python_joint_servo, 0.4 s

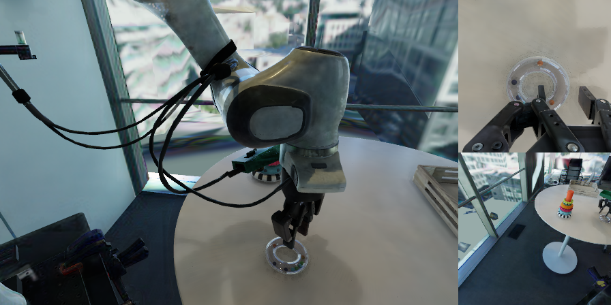R joints -13 24 -9 -125 7 148 60, 517 -219 41, 0 0 -100, 100 8 0, 43. Camera 204 -418 428, 53 70 -48, 78 -62 -3
arm.servo_j([-0.228, 0.413, -0.162, -2.187, 0.122, 2.582, 1.042])
arm.gripper.move(0.043)

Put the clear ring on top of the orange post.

arm.servo_j([-0.231, 0.466, -0.154, -2.166, 0.135, 2.611, 1.034])
